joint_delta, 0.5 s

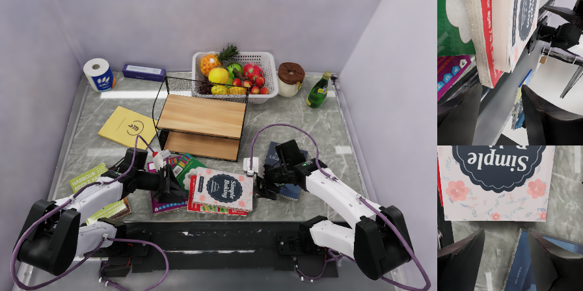R joints 23 64 33 -35 -37 -55, 174 -150 79, 7 68 -73, 100 -6 4, 56. L joints -20 67 22 -12 52 -39, 139 104 93, 5 -86 -51, 1 -51 86, 51. Camera -185 2 969, 51 -2 -86, -1 -100 2

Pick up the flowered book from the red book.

R504523443574495553499 L540608519619554504501
